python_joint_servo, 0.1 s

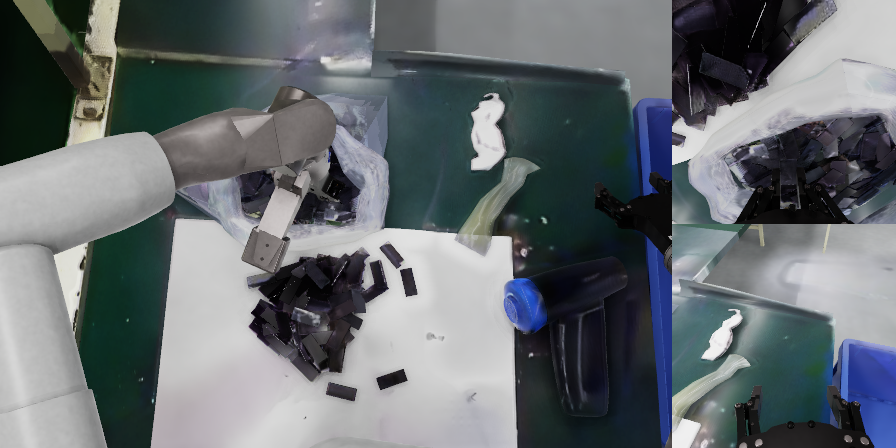R joints -8 21 22 -116 -3 53 43, 466 -341 107, 78 21 -59, 25 -97 -2, 70. L joints -97 20 121 -79 30 -45 -41, 466 82 39, 11 -4 -99, 36 93 0, 16. Camera 104 36 1051, 30 1 -96, 4 -100 0
right.servo_j([-0.135, 0.360, 0.392, -2.019, -0.053, 0.921, 0.742])
right.gripper.move(0.070)
left.servo_j([-1.697, 0.348, 2.112, -1.381, 0.519, -0.783, -0.717])
left.gripper.move(0.016)

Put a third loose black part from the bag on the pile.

left.servo_j([-1.734, 0.362, 2.104, -1.409, 0.489, -0.792, -0.739])
left.gripper.move(0.009)
